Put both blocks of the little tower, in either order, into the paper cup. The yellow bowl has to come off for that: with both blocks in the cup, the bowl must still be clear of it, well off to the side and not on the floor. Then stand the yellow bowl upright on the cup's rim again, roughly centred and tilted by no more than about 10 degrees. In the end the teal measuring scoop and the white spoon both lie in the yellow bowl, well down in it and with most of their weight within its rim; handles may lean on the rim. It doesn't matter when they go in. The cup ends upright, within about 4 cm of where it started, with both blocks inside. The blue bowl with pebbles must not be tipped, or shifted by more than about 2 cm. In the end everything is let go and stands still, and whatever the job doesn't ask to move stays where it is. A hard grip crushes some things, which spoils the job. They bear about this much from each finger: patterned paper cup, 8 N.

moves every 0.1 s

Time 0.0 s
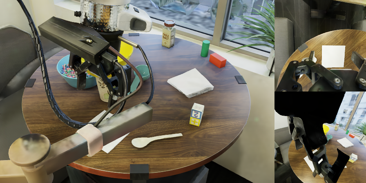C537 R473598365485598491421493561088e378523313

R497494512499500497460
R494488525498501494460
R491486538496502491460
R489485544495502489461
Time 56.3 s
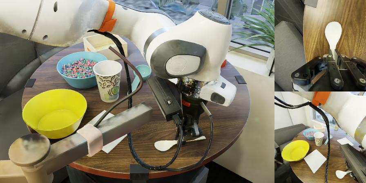C537 R524641375490599497473500596012e419543341

R458451508502502490490
R443455508502502490490
R434464505502501491490
R432474501501501492490
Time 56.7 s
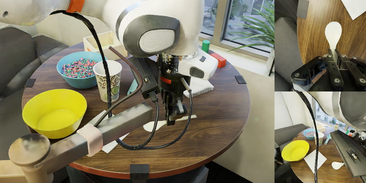C537 R515628381500600499475501597012e407534336

R446486495501501494490
R447491496501501495490
R446492497501500494490
R443491500500500494490
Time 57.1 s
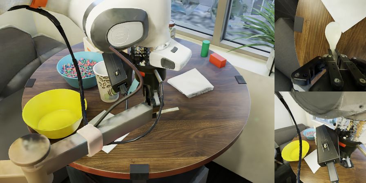C537 R503624382506600500477501597012e396527329

R451492499500500495490
R449491499501500495490
R448491499501500495490
R444491500501500495490
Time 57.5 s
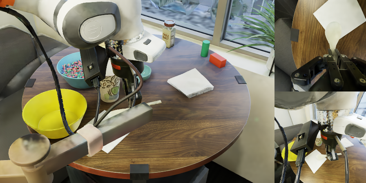C537 R492621385510599501477501597012e387524322

R453494498501500496490
R451494498501500495490
R450494498501500495490
R445494500501500494490
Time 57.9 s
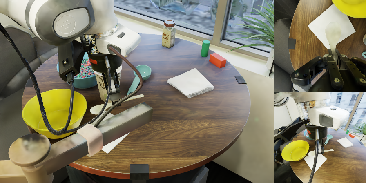C537 R480618388514599502478501598012e379523315

R454496499501500495490
R453496498501500494490
R452496498501500494490
R447496500501500493490
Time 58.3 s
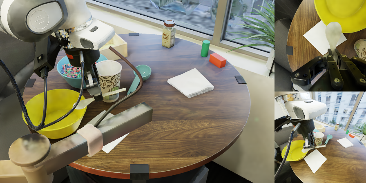C537 R469616391519598503479501598012e372523309

R456498498501500494490
R456499497501500493490
R458501496502500493490
R459502496502500492490
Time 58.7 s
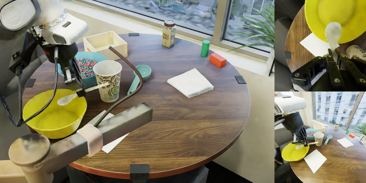C537 R458615393524597504480501598012e365523303

R462502496501500493490
R467502495501500493490
R477503493501500495490
R481506492501500496490
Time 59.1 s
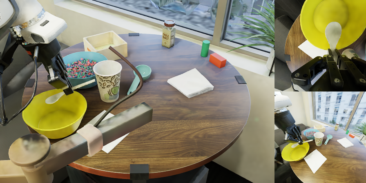C537 R450614395529596505481500598012e359525299

R484508492500500496490
R484509493500500497490
R484509494500499497490
R485508494500499497490
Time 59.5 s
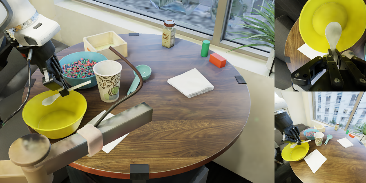C537 R447616395531595505482500598012e357525298

R485508494500499496490
R486507494500499496490
R488506493500499497490
R490505492
